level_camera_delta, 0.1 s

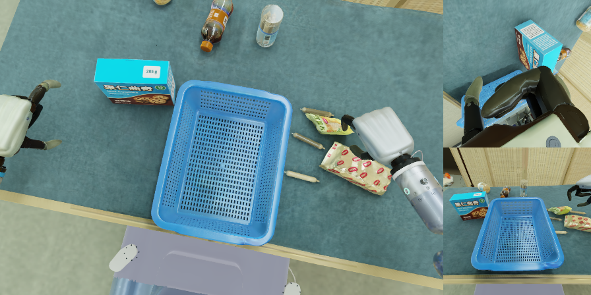R 304 682 178, -44 90 -1, -39 -18 90, 35, tips -30 98 113, -48 126 134, -43 83 84, -52 90 63, -65 85 49. L -321 624 209, 60 72 34, 14 -52 84, 106, tips 14 67 141, 28 160 148, 27 82 90, 50 87 92, 55 81 62. Camera 805, 3 97 22, 100 -3 0

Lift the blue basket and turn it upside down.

R477498492504487496508t500500501
